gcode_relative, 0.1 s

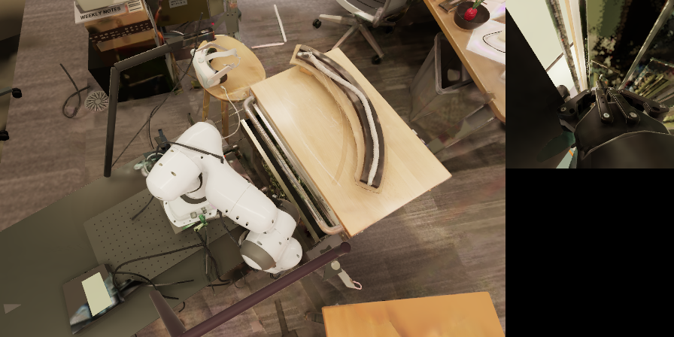R 280 -105 537, 64 48 61, 67 5 -74, 8. Camera -3 -391 1685, 19 34 -92, 87 -49 0

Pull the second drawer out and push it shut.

G91 G1 X-2.6 Y0.0 Z0.0 A0.0 B0.0 C0.0 S0.0
